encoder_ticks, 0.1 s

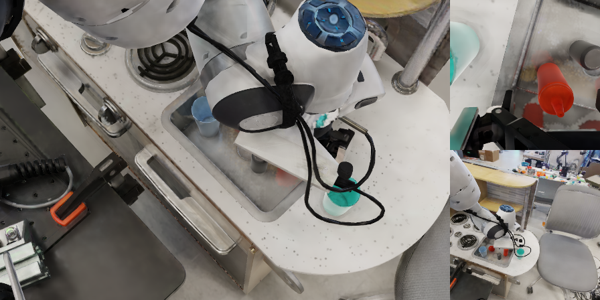R joints -15 66 -4 -90 9 157 -45, 611 -210 8, 1 0 -100, -35 94 0, 87. Camera 316 -382 810, 24 28 -93, 76 -65 0
1876,2797,2000,1019,2149,3833,1532,87

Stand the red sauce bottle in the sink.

1882,2786,1995,1006,2147,3830,1536,88
